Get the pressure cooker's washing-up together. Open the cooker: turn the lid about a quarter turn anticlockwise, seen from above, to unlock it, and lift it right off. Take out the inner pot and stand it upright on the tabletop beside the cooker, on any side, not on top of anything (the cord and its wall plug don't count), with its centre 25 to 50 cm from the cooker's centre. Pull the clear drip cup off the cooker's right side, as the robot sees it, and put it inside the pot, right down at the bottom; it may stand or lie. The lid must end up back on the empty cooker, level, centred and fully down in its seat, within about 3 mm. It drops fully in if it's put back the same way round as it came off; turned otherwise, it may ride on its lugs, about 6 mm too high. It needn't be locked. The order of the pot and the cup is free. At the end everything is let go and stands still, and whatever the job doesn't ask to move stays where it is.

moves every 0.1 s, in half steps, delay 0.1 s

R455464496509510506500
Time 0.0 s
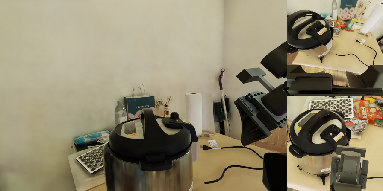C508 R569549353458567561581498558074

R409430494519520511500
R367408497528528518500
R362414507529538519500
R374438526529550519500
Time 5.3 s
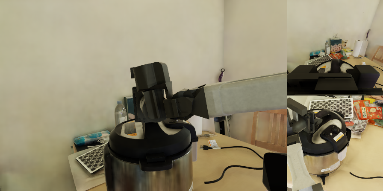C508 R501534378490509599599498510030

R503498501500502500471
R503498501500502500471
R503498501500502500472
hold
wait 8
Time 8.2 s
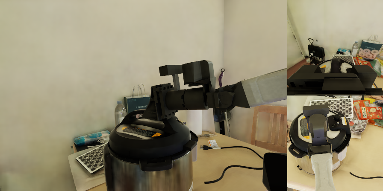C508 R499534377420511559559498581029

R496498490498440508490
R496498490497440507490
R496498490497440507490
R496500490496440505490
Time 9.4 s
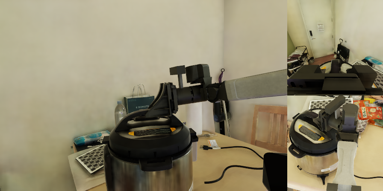C508 R499533375401507492492501600029

hold
R499500498498498501524
R499500498498498501524
R499502498498498501523
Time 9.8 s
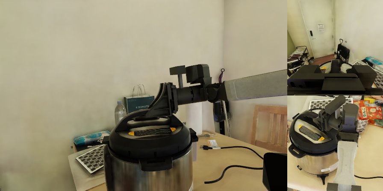C508 R499533376401507492492502600039

hold
R501492497
R501492497
R501494497
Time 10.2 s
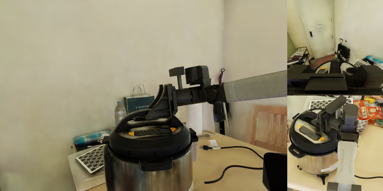C508 R499534376401507492492505600052

R502494496
R501494497
R501496497
R501496497
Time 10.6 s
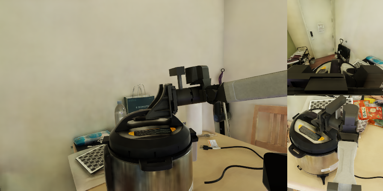C508 R499534376401507491491504600052

R502496499
R502496499
hold
R502496499
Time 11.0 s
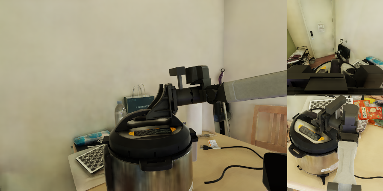C508 R499534376401507491491503600052

hold
R502496499
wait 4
R510468501500504500500
R518438503500506500500
R524420501500510500500
R528408499501512502500
R527426490486530504480
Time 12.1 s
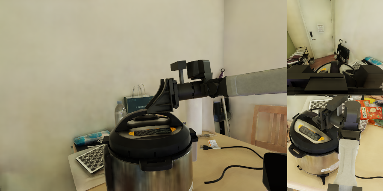C508 R501528377400507493493502600052

R522446486469546508480
R521468482454562510492
R516474485448570515508
R509478485447576517500
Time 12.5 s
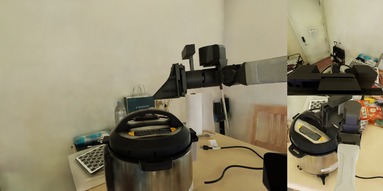C508 R506519374401505513514514598032

R512478490446578520500
R515482498446582520500
R520488506444584519500
R516502511445580528500
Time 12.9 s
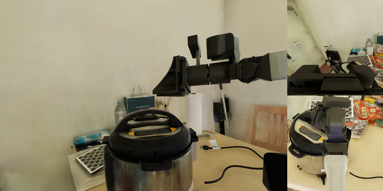C508 R507514369411505545543537582031

R515522512445576537500
R504536507447572548500
R492532503453570556500
R482518495460570564500
